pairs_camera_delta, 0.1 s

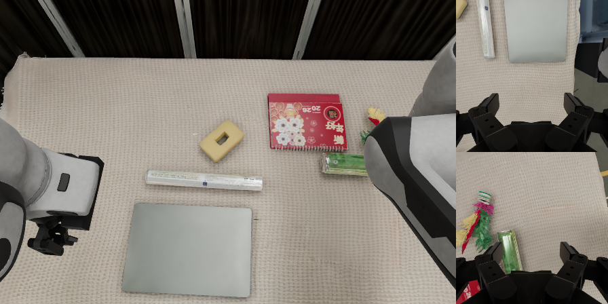R 357 27 648, 22 42 88, -26 90 -36, 75. L -251 99 554, -3 37 93, -8 93 -37, 85. Camera 855, 0 -36 -93

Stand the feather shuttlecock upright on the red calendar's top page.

R: position x=+24 y=-27 z=+34 rotation rx=-1.0 ry=+4.4 rz=+1.4 grip=-6
